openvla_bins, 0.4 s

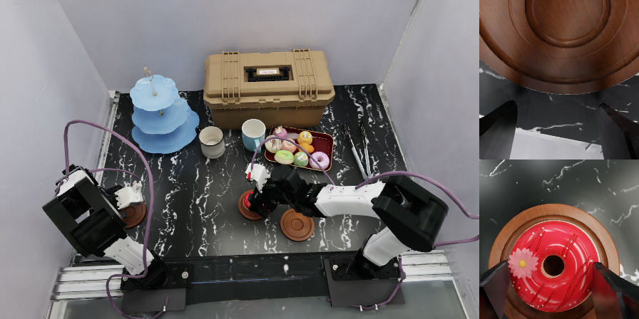R 49 129 954, -73 6 68, 40 -78 49, 58. L -431 187 967, 12 46 88, 35 81 -47, 60. Camera 934, -2 -52 -86

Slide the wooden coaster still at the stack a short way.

128 128 127 128 128 128 130 128 128 128 128 128 128 164
